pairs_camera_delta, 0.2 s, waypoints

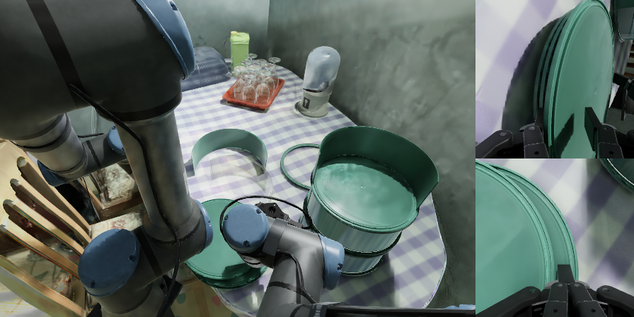R 65 260 698, 18 49 86, 86 35 -37, 0. L -128 175 780, 70 71 8, 50 -40 -77, 40. Camera 703, 0 -73 -68

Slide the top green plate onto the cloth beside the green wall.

R: position x=-1 y=+1 z=+2 rotation rx=-0.1 ry=+0.0 rz=+0.1 | L: position x=-1 y=-1 z=-1 rotation rx=-1.6 ry=+1.7 rz=-1.9 grip=-19
